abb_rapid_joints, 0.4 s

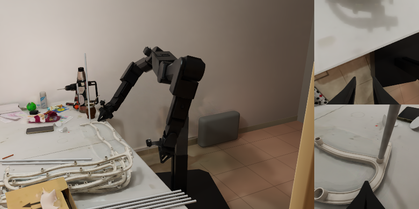R joints -38 58 88 -89 -58 -3 -14, 526 -248 25, 69 57 -45, 65 -76 2, 0. L joints 12 -108 -87 108 91 -12 -2, 210 503 102, 23 -20 -95, -5 -98 19, 26. Torso joints 80. Base. Camera 466 1899 910, -15 -93 -34, -99 16 0
T_ROB_R: MoveAbsJ [-38.0,58.1,87.8,-89.2,-58.3,-2.8,-14.0], vmax, fine, tool0;
T_ROB_R: g_MoveTo 0.0;
T_ROB_L: MoveAbsJ [12.4,-108.3,-86.9,107.6,90.8,-12.1,-1.8], vmax, fine, tool0;
T_ROB_L: g_MoveTo 25.6;
Set_torso [80.0];
Set_base [0.0,0.0,0.0];

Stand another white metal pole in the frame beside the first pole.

T_ROB_R: MoveAbsJ [-38.1,58.2,88.4,-89.0,-58.3,-1.7,-13.1], vmax, fine, tool0;
T_ROB_L: MoveAbsJ [10.2,-106.5,-85.6,91.1,97.5,-16.6,-13.8], vmax, fine, tool0;
T_ROB_L: g_MoveTo 24.7;
